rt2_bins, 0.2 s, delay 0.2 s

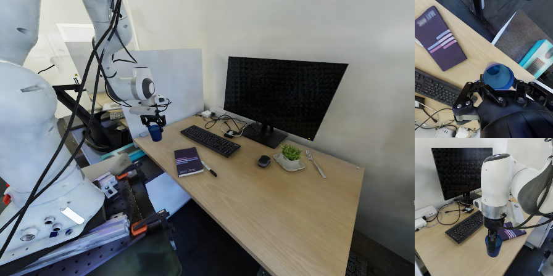R 366 374 129, 0 0 -100, -67 74 0, 75. Camera 156 -435 567, 50 68 -54, 80 -60 -2

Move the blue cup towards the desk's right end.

0 134 111 128 128 127 118 154
